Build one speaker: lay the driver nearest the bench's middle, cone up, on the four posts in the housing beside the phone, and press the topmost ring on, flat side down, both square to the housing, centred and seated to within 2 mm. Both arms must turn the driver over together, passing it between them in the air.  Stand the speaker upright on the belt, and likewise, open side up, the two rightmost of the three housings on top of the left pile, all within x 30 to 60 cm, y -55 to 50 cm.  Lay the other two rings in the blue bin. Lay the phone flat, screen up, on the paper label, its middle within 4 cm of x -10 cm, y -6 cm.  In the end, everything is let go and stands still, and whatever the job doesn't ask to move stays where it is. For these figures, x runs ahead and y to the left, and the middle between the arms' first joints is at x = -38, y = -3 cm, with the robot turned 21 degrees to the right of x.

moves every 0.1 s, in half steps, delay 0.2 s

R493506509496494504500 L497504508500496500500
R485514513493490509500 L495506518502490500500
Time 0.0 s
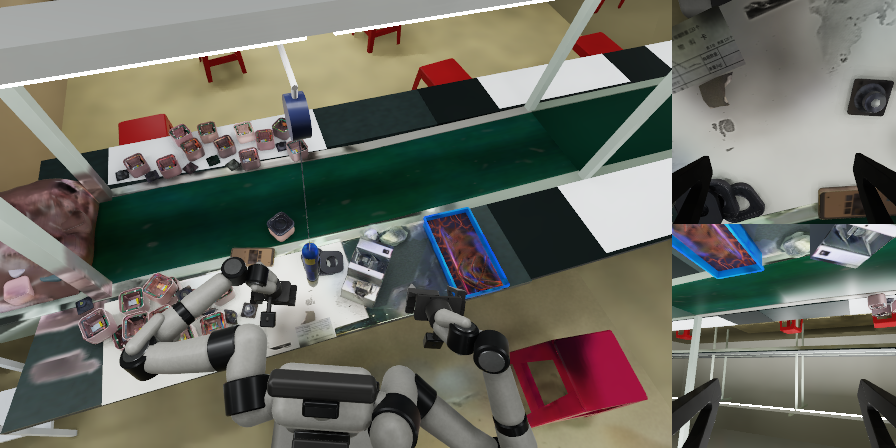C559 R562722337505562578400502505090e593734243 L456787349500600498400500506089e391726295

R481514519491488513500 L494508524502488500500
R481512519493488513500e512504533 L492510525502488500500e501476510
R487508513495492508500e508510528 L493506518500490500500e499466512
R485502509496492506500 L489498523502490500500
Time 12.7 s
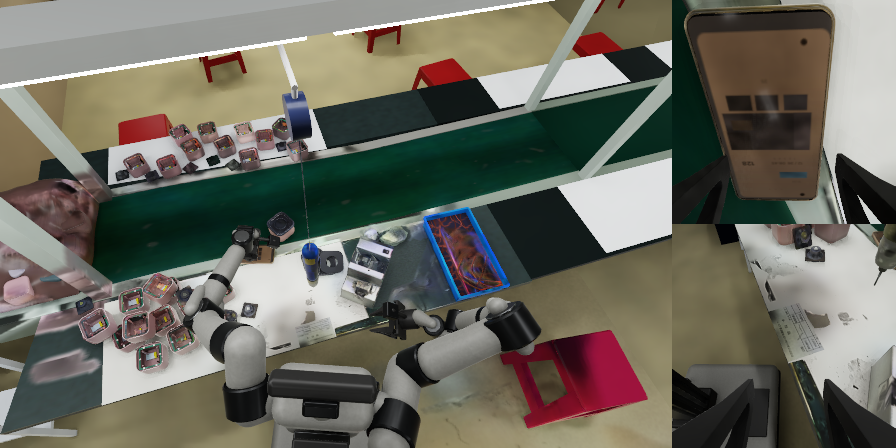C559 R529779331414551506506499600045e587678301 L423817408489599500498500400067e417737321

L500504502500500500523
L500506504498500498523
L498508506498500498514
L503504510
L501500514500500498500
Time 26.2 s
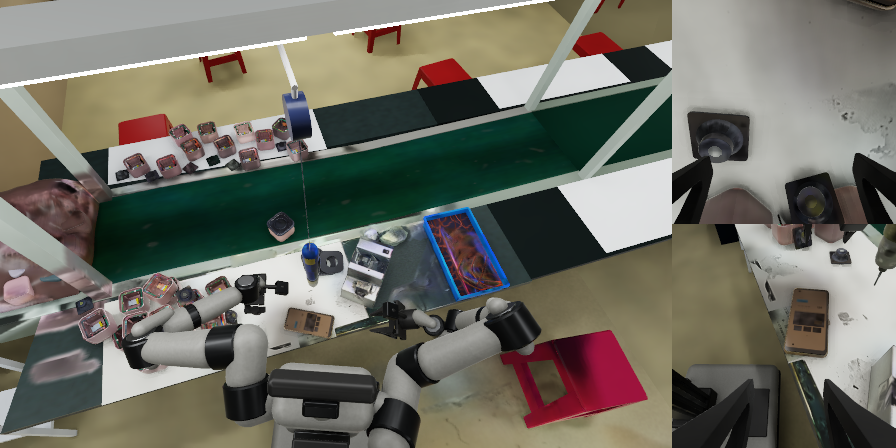C559 R529779331414551506506500600045e587678301 L436809358496600493508493401089e394717299

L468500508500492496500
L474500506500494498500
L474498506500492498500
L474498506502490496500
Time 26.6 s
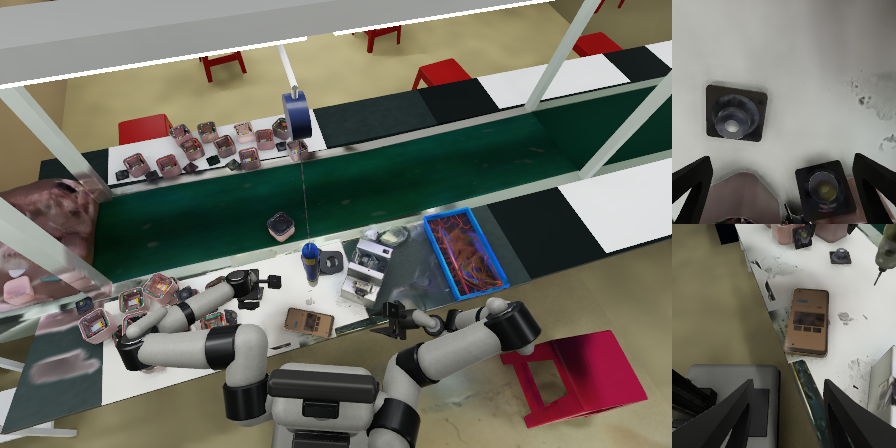C559 R529779331414551506506500600045e587678301 L430808361499600494513495401089e393715298

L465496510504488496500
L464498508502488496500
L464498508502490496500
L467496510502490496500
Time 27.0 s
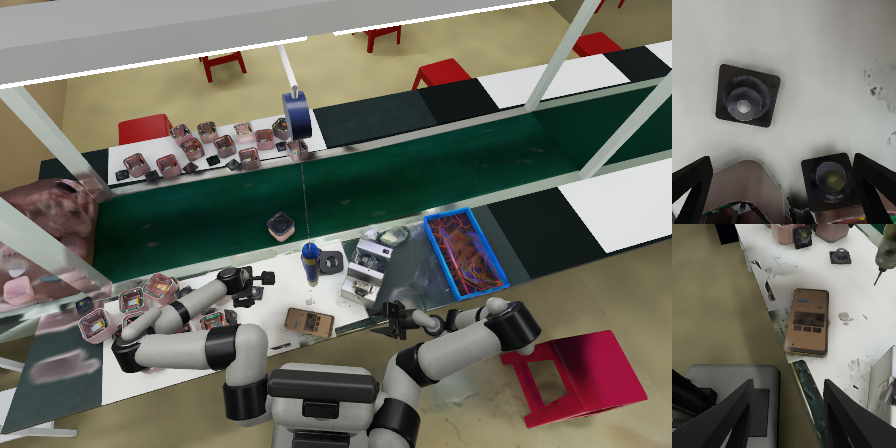C559 R529779331414551506506500600045e587678301 L426807363503600496518496402089e392713297

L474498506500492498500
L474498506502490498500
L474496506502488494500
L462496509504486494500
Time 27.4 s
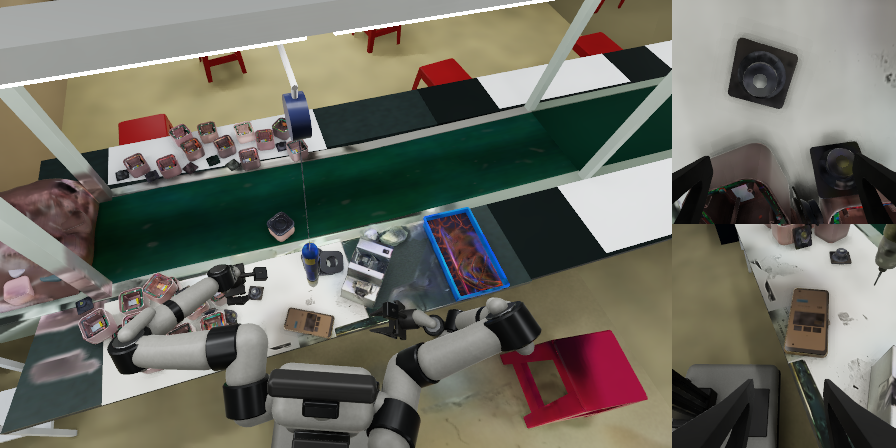C559 R529779331414551506506500600045e587678301 L422806365506600498524496403089e391711296

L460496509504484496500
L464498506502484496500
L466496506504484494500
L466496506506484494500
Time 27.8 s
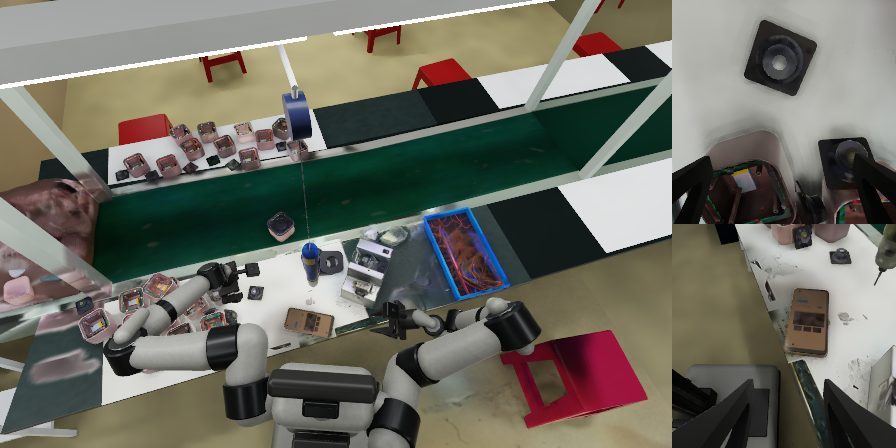C559 R529779331414551506506500600045e587678301 L416805367511599501532497405089e391708294

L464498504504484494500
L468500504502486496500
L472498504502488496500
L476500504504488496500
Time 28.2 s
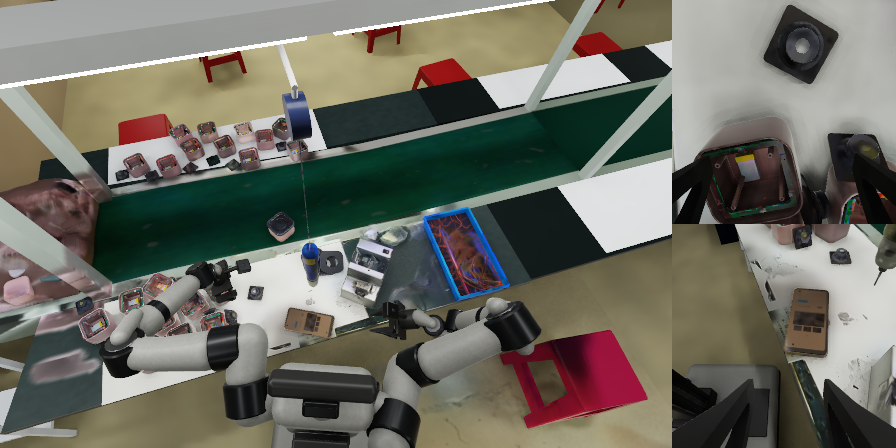C559 R529779331414551506506500600045e587678301 L411804368515599505541498409089e390706293

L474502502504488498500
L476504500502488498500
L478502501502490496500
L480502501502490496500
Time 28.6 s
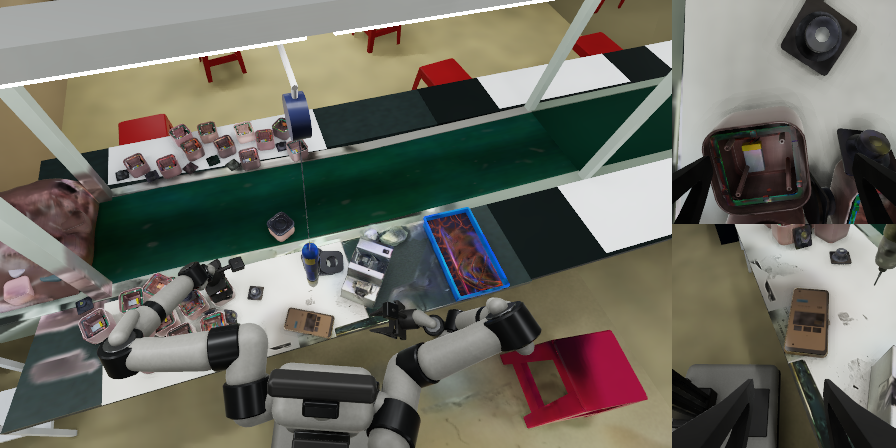C559 R529779331414551506506500600045e587678301 L407804369518598508549499413089e390705293

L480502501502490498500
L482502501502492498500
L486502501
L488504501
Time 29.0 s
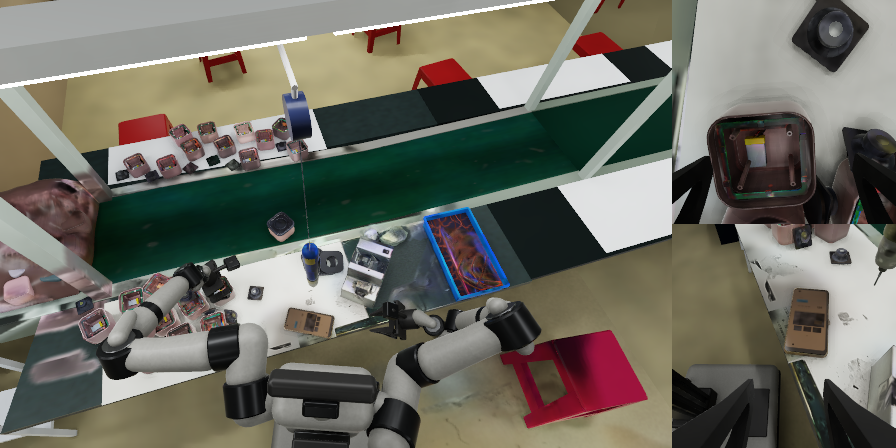C559 R529779331414551506506500600045e587678301 L405804369520597510553498415089e390704292

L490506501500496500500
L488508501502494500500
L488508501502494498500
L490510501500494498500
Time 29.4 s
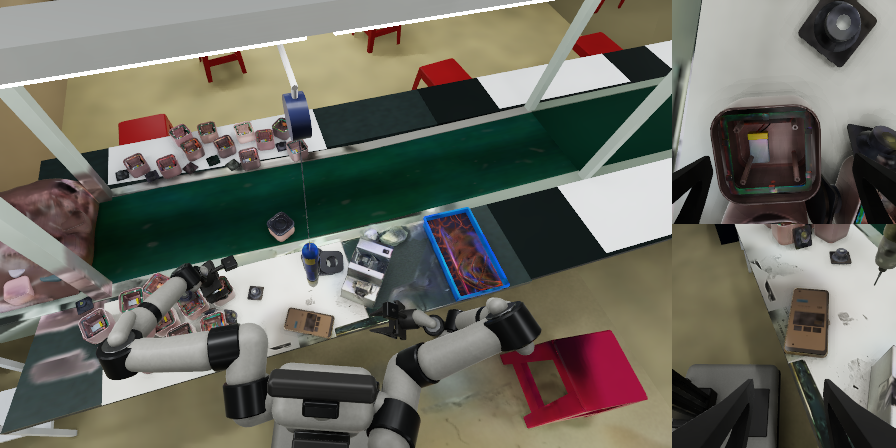C559 R529779331414551506506500600045e587678301 L403805369520597512555499417089e390705292

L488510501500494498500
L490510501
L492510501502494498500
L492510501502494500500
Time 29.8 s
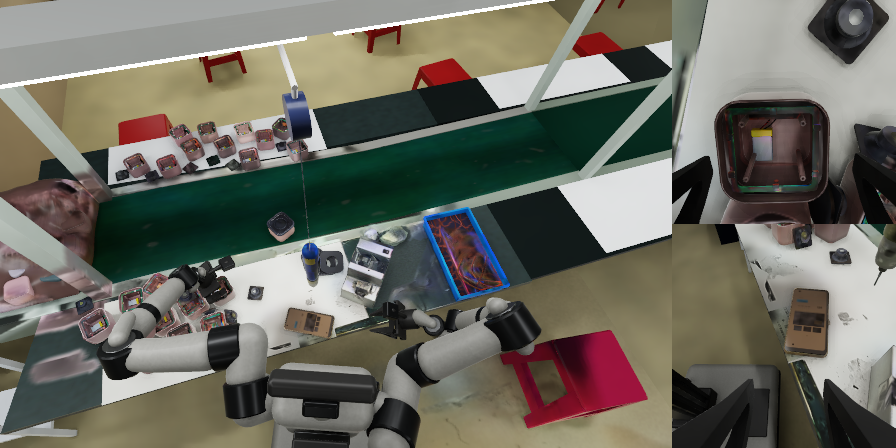C559 R529779331414551506506500600045e587678301 L402806369521597513557499418089e390705292

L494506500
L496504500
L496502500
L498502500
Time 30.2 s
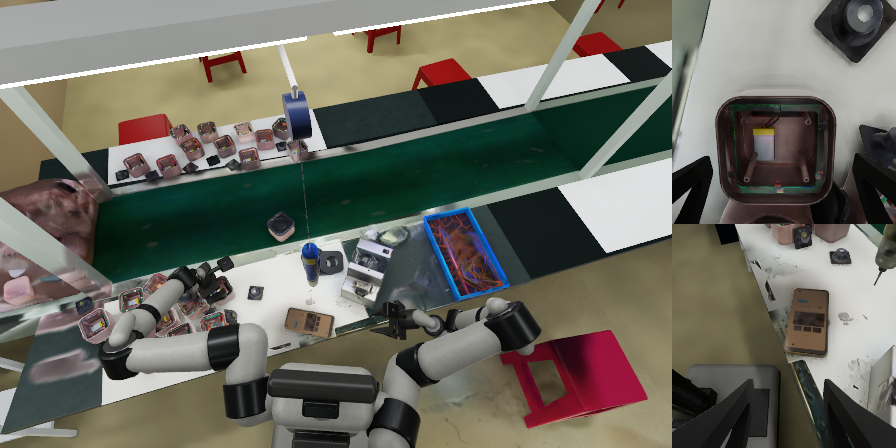C559 R529779331414551506506500600045e587678301 L401808369520597514559499419089e390706292

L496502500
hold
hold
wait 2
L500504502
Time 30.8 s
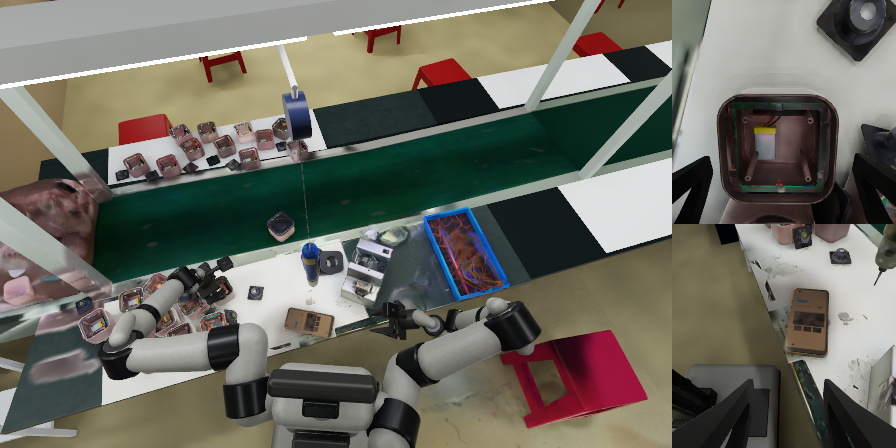C559 R529779331414551506506500600045e587678301 L400808369520597514559499419089e390706292

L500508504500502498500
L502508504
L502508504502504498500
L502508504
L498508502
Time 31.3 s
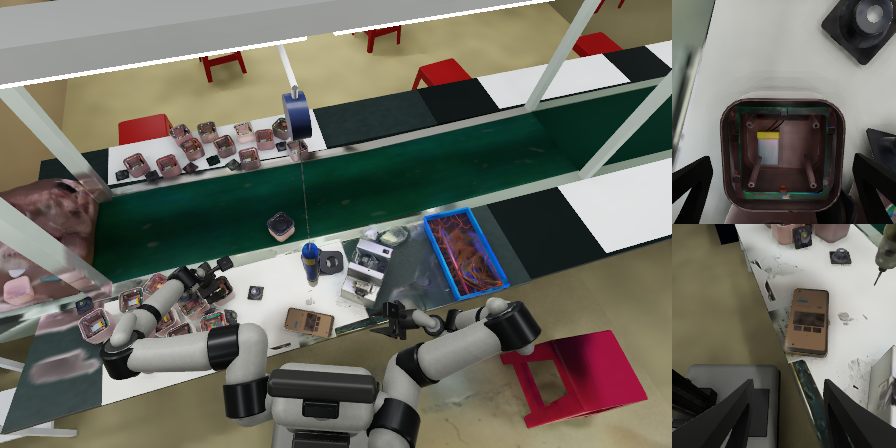C559 R529779331414551506506500600045e587678301 L401809371521596515559500419089e390707293

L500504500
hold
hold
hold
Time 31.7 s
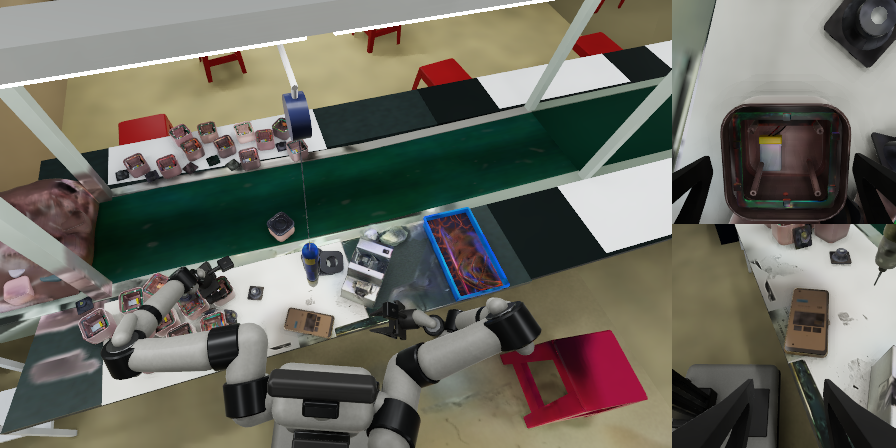C559 R529779331414551506506500600045e587678301 L401810371522596516558500419089e390709293

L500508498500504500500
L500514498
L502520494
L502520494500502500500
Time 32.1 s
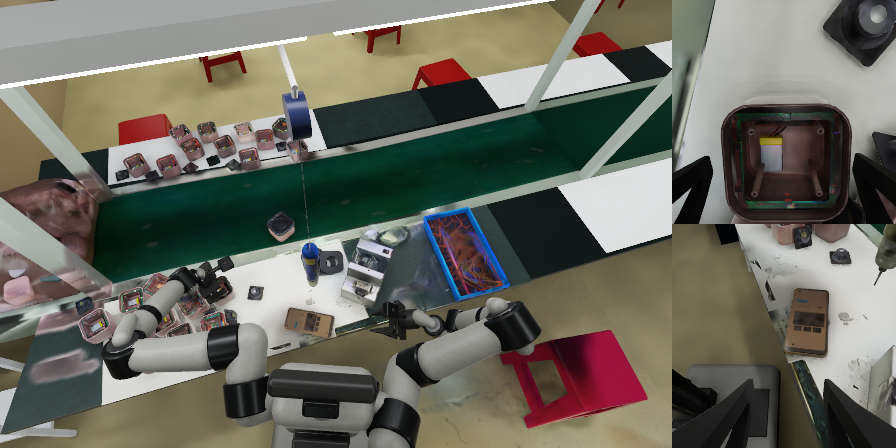C559 R529779331414551506506500600045e587678301 L400811371522596516557500418089e390709293

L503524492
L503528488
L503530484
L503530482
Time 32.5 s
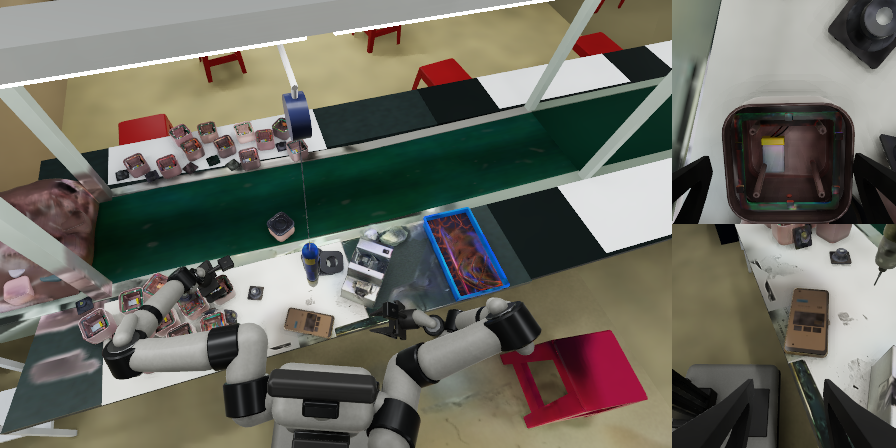C559 R529779331414551506506500600045e587678301 L400811373523596517556502417089e390710293

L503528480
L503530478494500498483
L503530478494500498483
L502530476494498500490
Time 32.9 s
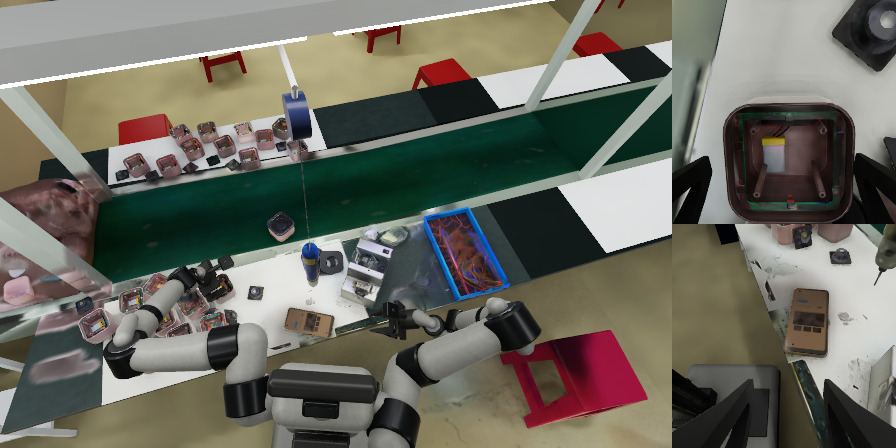C559 R529779331414551506506500600045e587678301 L401811374523596517555502417083e390710293

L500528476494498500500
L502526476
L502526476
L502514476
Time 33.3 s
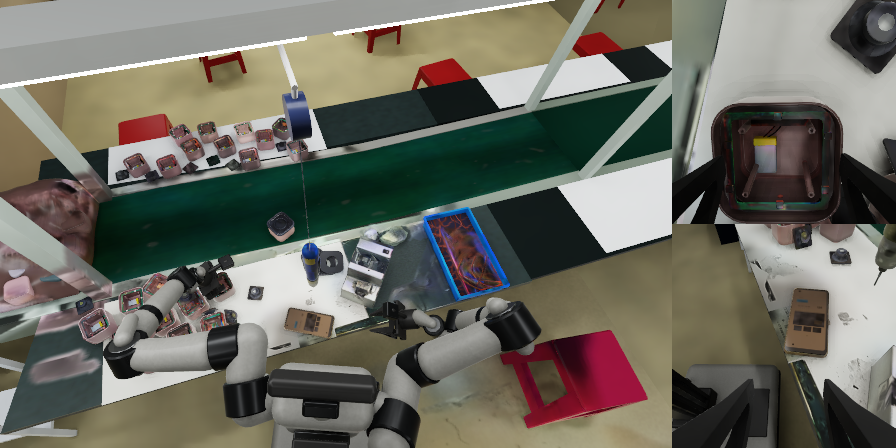C559 R529779331414551506506500600045e587678301 L401811374524596517555501417072e390710293

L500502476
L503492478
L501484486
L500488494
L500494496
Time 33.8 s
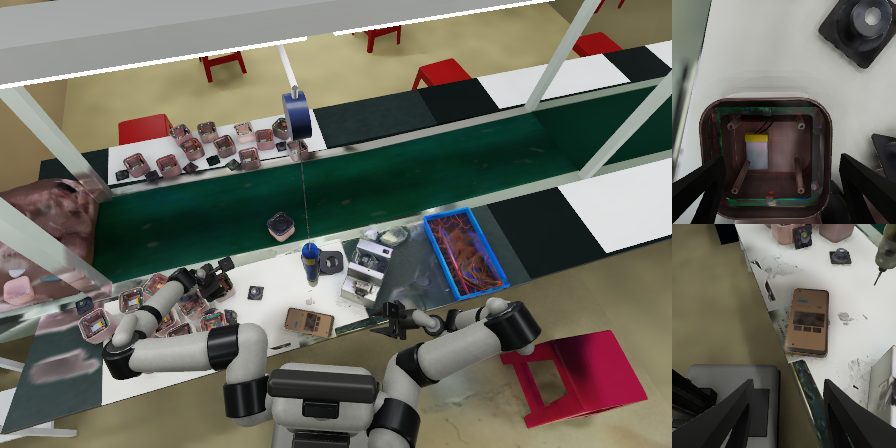C559 R529779331414551506506500600045e587678301 L401810371524596515555500417072e390709293

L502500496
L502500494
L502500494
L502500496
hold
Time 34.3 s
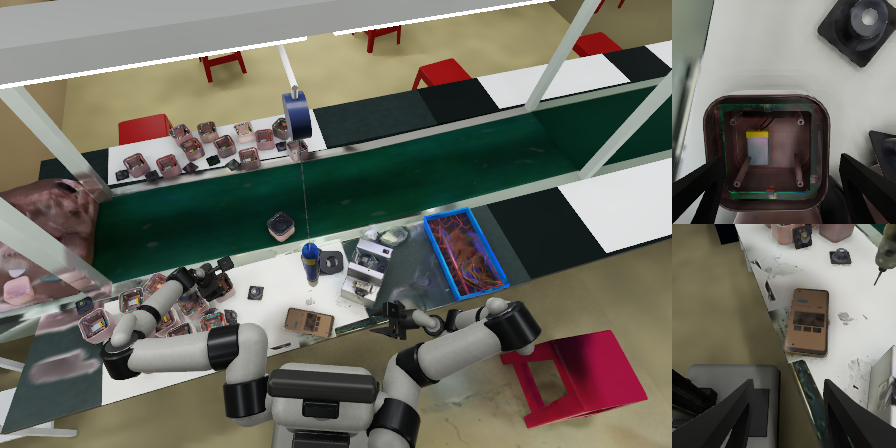C559 R529779331414551506506500600045e587678301 L401809371524596515555500417072e390708293

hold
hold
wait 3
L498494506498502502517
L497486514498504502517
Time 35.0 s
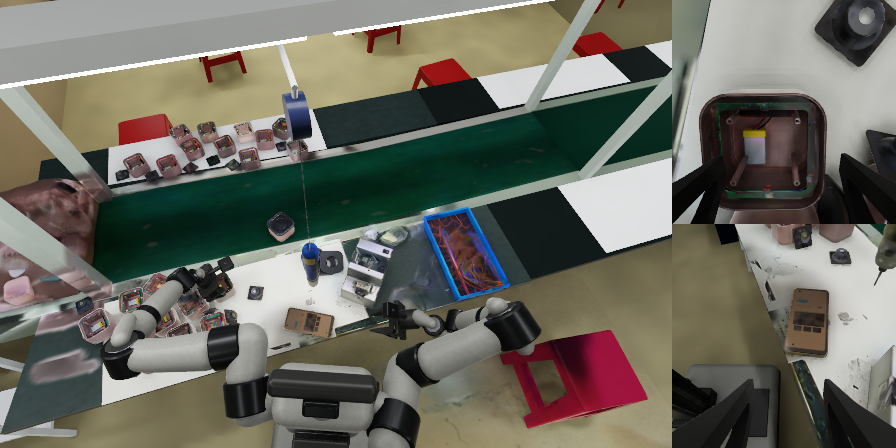C559 R529779331414551506506500600045e587678301 L401809371524596515555499417072e390708293

L495486520500504502511
L497492520
L491494515
L493500509
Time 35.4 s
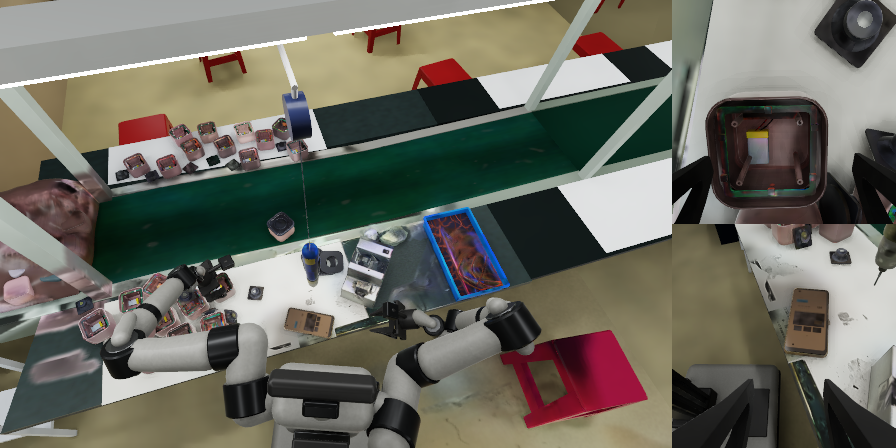C559 R529779331414551506506500600045e587678301 L401808372523596513554499416089e390708293

L493504509
L494506506
L494506506
L494504506
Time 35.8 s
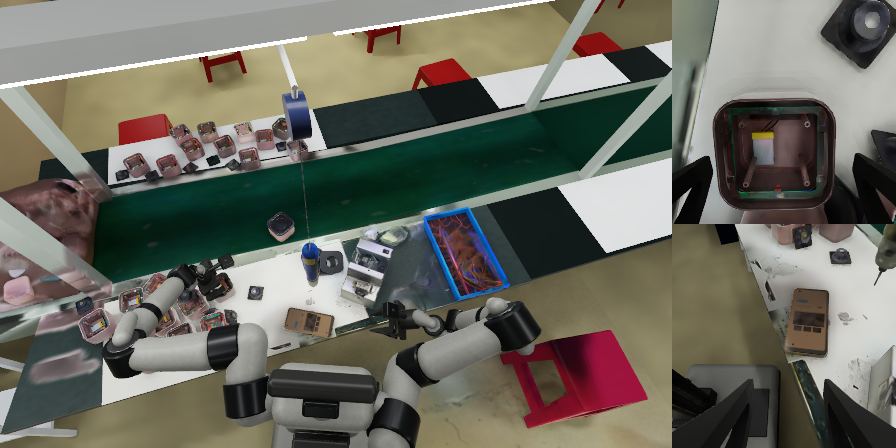C559 R529779331414551506506500600045e587678301 L401808373523596513554499416089e390709294

L492500507
L494500504
L494500504
L494500504
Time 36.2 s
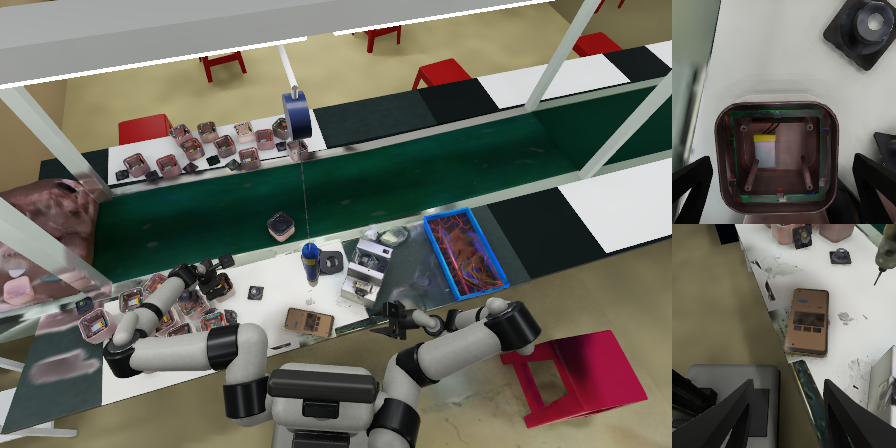C559 R529779331414551506506500600045e587678301 L401809373523596514554499416089e390710294

L494500504
L496500502
hold
hold
hold
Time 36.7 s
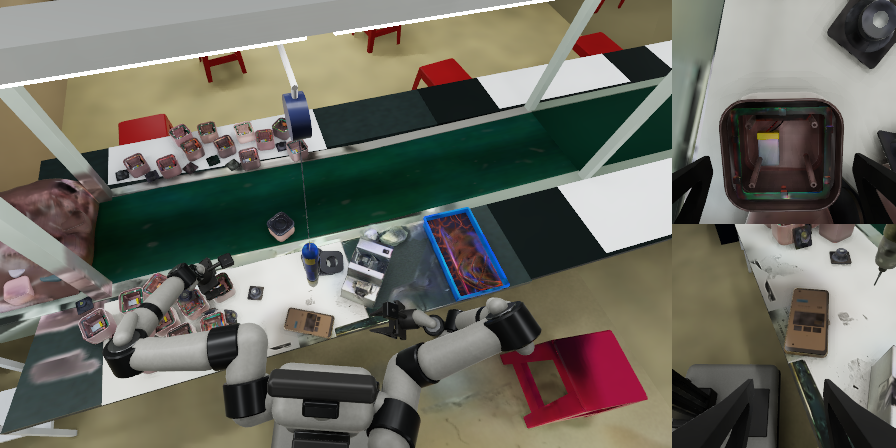C559 R529779331414551506506500600045e587678301 L400809374522596514554500416089e390710294

L500506500
L500510500
L500512500
L500510500
L500508502
L500510500
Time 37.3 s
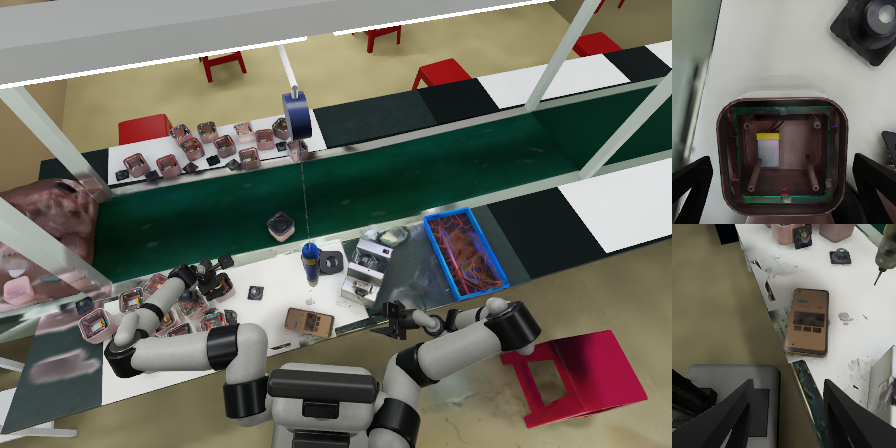C559 R529779331414551506506500600045e587678301 L400811374522597514555500416089e390711294

L502510500
L502510500
L502506502
L502506502
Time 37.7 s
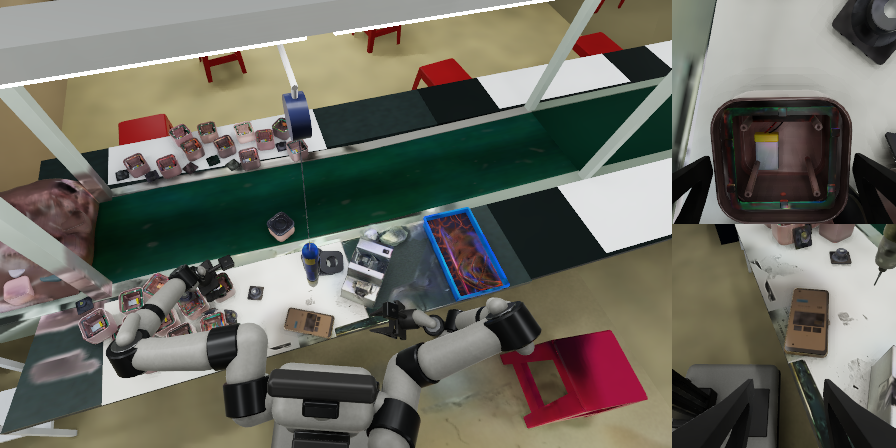C559 R529779331414551506506500600045e587678301 L400812373522597513555499416089e391712294

L500508504
L500510504
L502510502
L504506502
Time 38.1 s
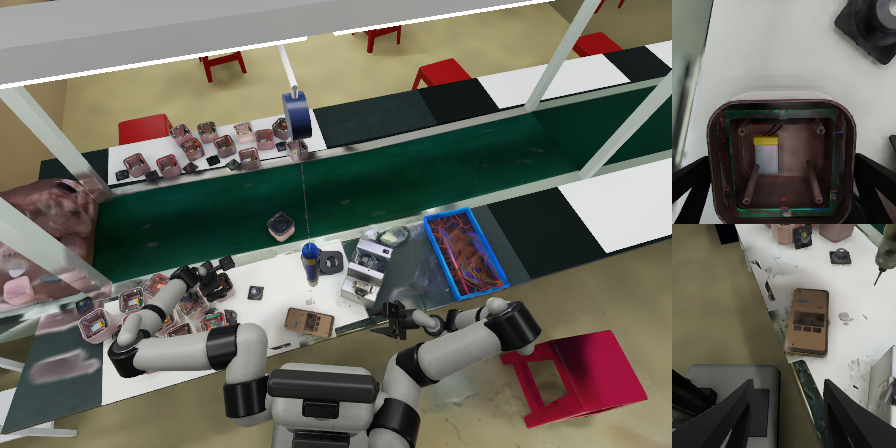C559 R529779331414551506506500600045e587678301 L400814374522597513555499416089e391714295

hold
hold
hold
hold
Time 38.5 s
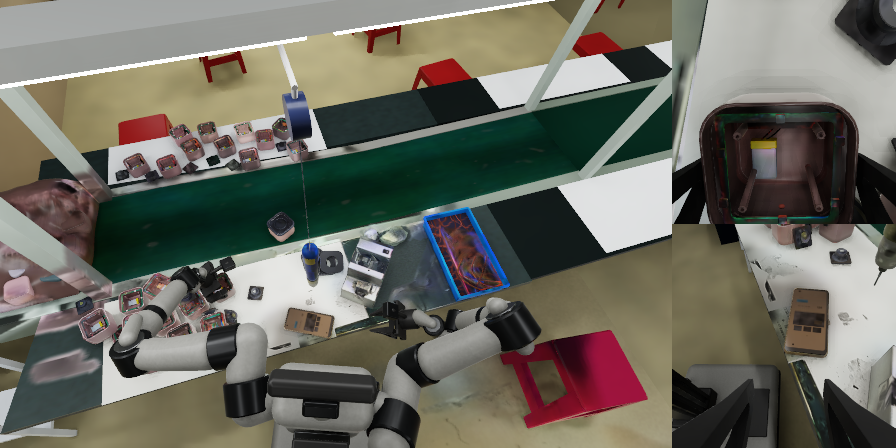C559 R529779331414551506506500600045e587678301 L400815373522597513555499416089e391715295

L500498502500502500484
L500500500500502500484
L500500502500500500490
L500500500500500500490
L500498500500500500490
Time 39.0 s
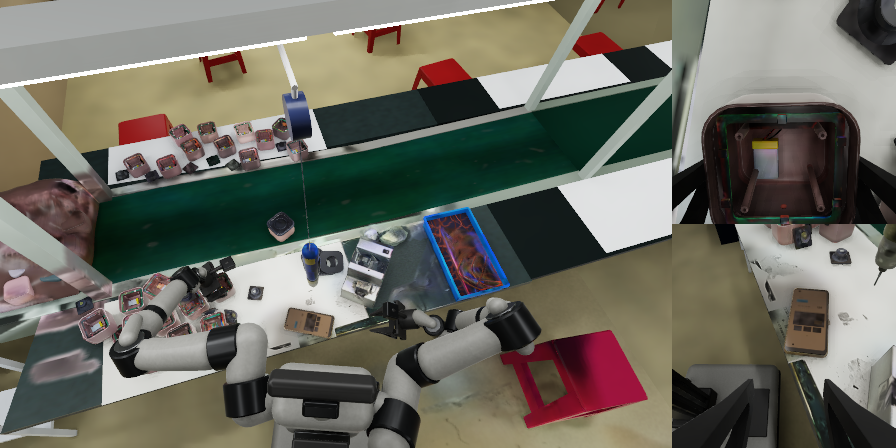C559 R529779331414551506506500600045e587678301 L400815374522597514554500416083e391715295

L500488500
L500476500
L502468498
L502468500
L502480500
L502494496
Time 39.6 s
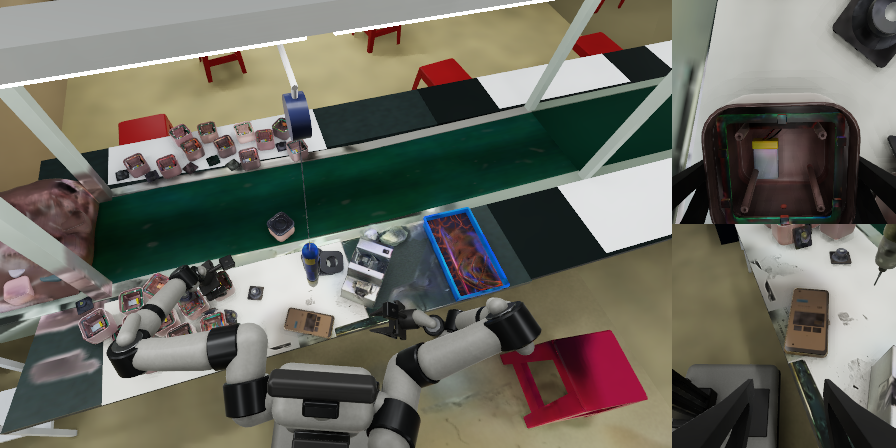C559 R529779331414551506506500600045e587678301 L400812374522596514554500416083e391713294

L504498494
L504498496
L504500496
L504500496
L504500496
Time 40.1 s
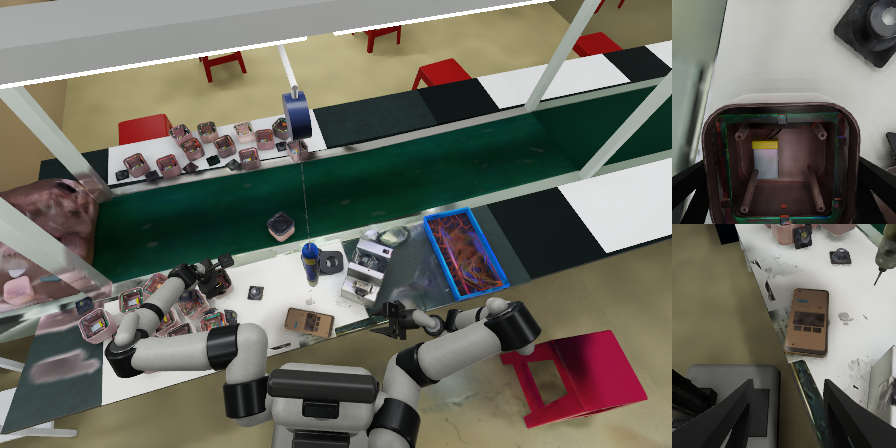C559 R529779331414551506506500600045e587678301 L400810375522596515554500416083e390711294

hold
hold
hold
hold
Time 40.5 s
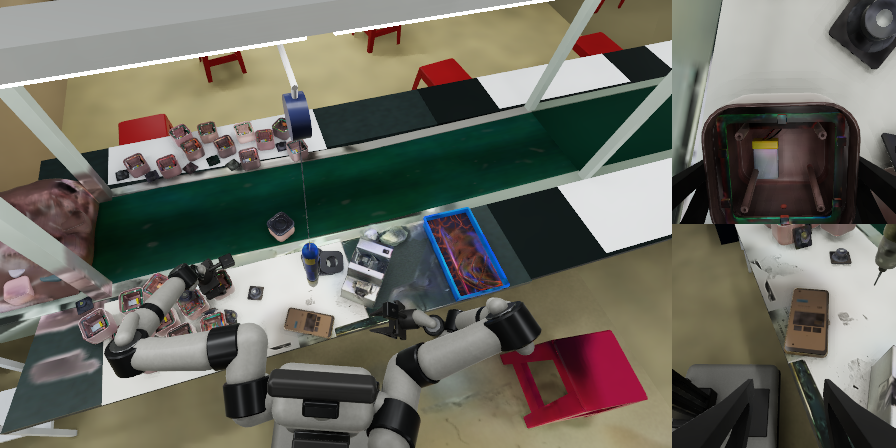C559 R529779331414551506506500600045e587679301 L400810374522596514554500416083e390711294

hold
R510500497502504502500 L509498507500502500490
R518502495504510506500 L517496517500504500490
R522502495505514508500 L524494524502506500490
R522500497505514508500 L528496526504506500490
R522500497504512506500 L524494528504506500490
R520502497504510506500 L520492527504506500490
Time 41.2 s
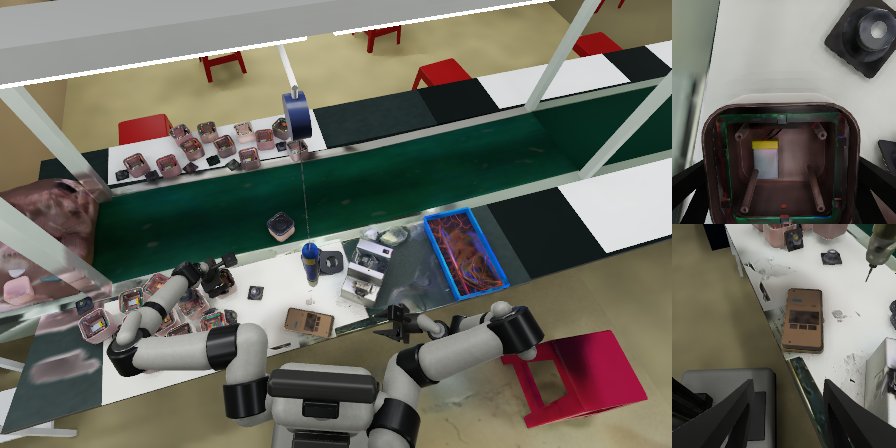C559 R532779330413548512512498599045e589680299 L403810375523597512552499415083e391713295

R516504495504510506500 L522492529504506500490
R511506491504512506500 L520492527504506500490
R511506489503514508500 L524492528504506500490
R511506489503514508500 L520492529
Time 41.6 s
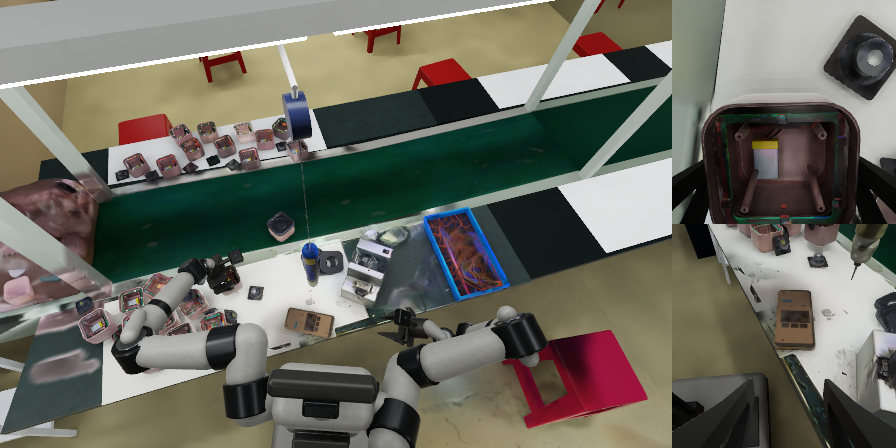C559 R536779329413544519519495598045e591682297 L408810379524596512548499412083e392715297

R511508489503512508500 L520494529504504500490
R509506491503510508500 L516494525504504500490
R505510492503512508500 L516494523502506500490
R499512490503512508500 L520496523502506500490
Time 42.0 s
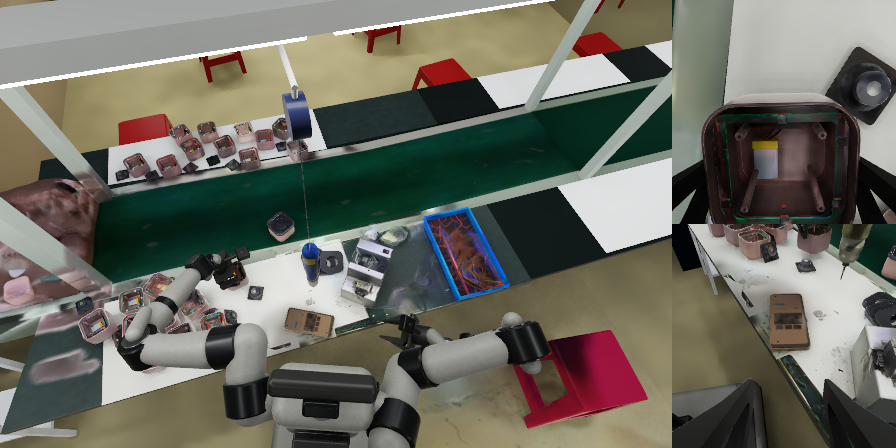C559 R538780327412540527527495596045e594685294 L413809383525596512545500411083e393718299

R497514488503514508500 L524496524504504500490
R497516490502514506500 L526498522502504500490
R497516490503514508500 L524498522502506502490
R499514490500510506500e520530463 L519498521
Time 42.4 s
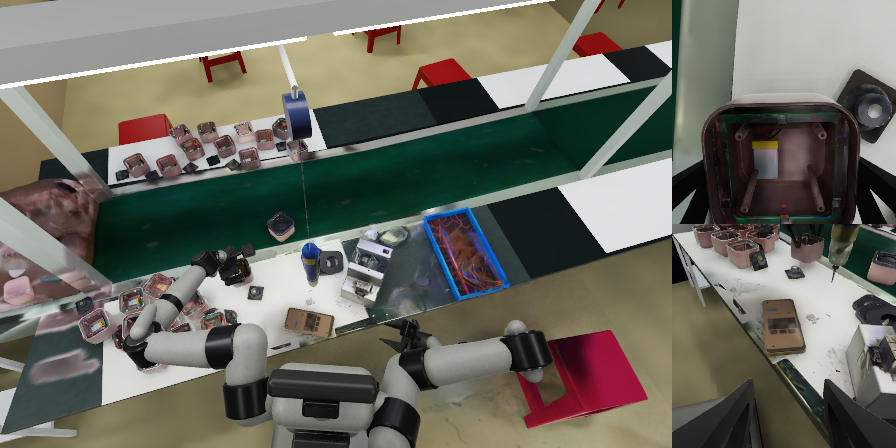C559 R537781325413534535535494593045e597690291 L417809386525596512541500409083e394720301

R493520492500510504500e521536456 L519500517502504500490
R484518497504510506500 L521504513500504500490
R480518501504512506500 L527506512500506500490
R482522497502514506500 L529506514500506500490
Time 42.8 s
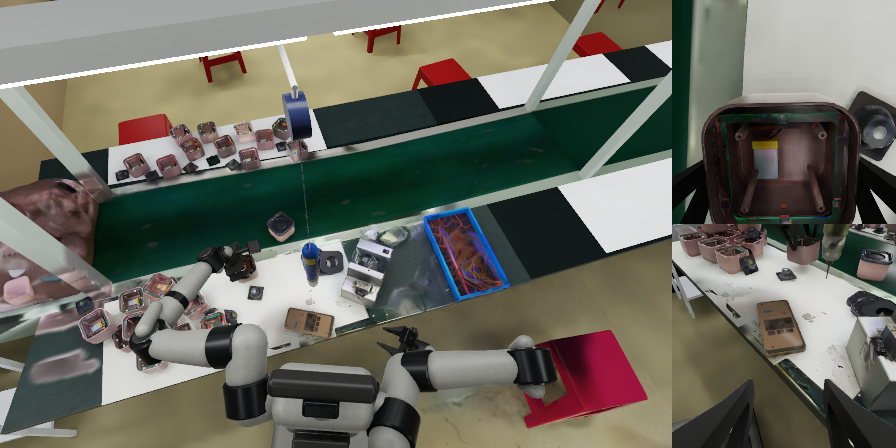C559 R536785323414530542543495590045e600697285 L421808389525596512538501408083e396723303

R480524493500512506500e513550457 L527506514500506500490
R480518495502510506500e511544457 L521504511
R480514503502508504500 L519506509500504502490
R481514509502508502500 L516506507
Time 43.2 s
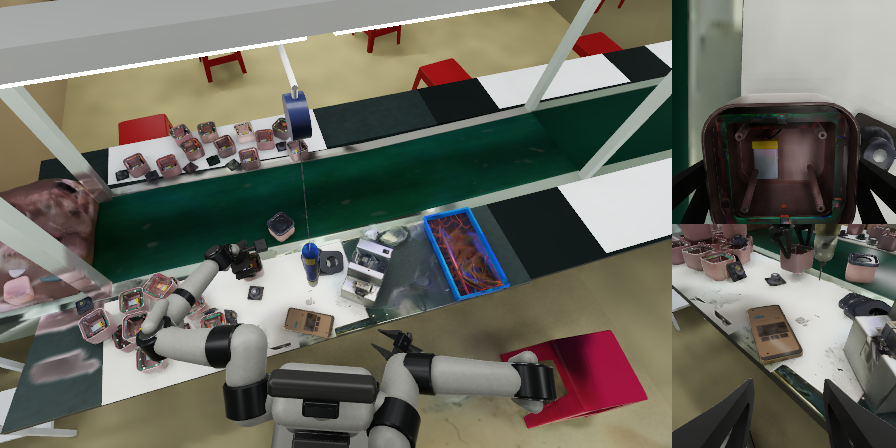C559 R532789322417526550551496586045e603705279 L427809391526596511535501406083e398725306

R478518507502510502500 L518506507498504500490
R474518504500510504500 L518506507
R474518502500510506500 L517506509500504502490
R474518504500510504500e498546466 L519508509
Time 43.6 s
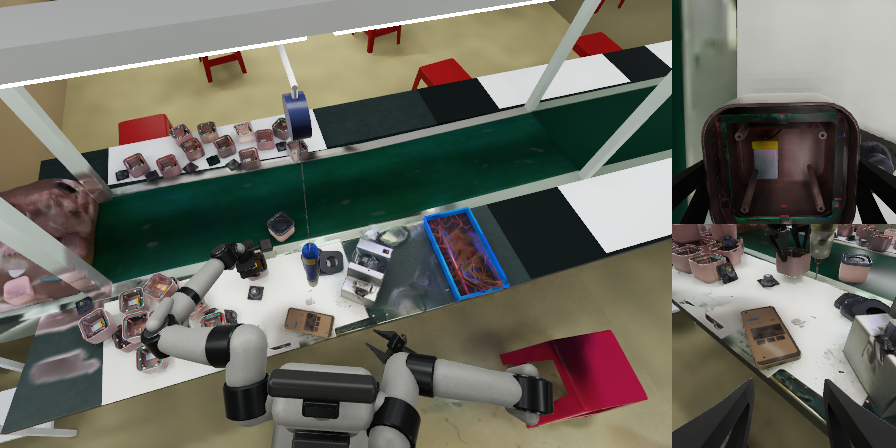C559 R529792323420524554555495583045e604713273 L431810392526596509532500405083e400727307

R476520504500510504500 L518508507500504500490
R477516512502508502500 L516508507
R479512517502508500500 L512508505
R477514514498508500500 L512508505498502502490
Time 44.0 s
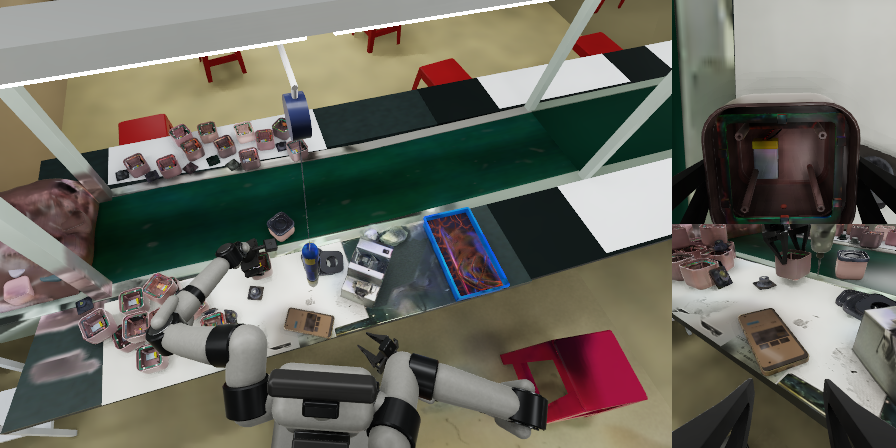C559 R523796323422522559560498580045e604722268 L434811393526596508530500405083e401728309

R475514514498508502500 L510508503
R473512512498508504500 L512506505500502500490
R473514510498508502500 L510506505500504500490
R475514510500506502500 L510508505
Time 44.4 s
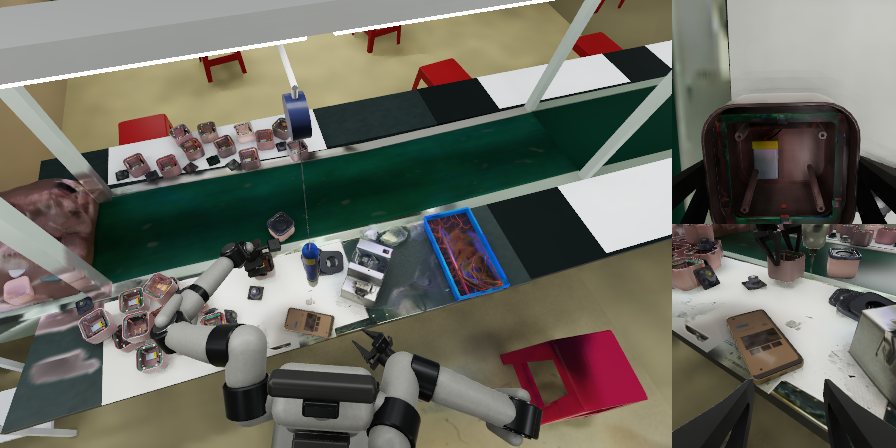C559 R519799327426522564565498576045e602729263 L437812394526596507529499404083e403730311

R478508507500504502500 L508508503
R481510509498504502500e488522499 L506506504
R479512511496504500500e488524501 L500504504
R477510522498506500500 L498506502
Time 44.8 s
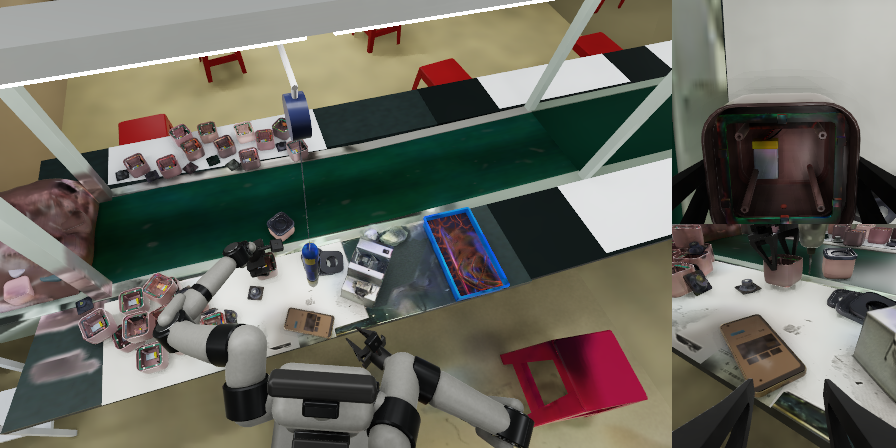C559 R515801328428521566568500574045e600736260 L438813394526596506528499404083e404731311

R480506525500506500500 L500506502
R475508518498506502500 L500508502
R475510516496504500500 L498508502
R475510516496504500500 L500508502
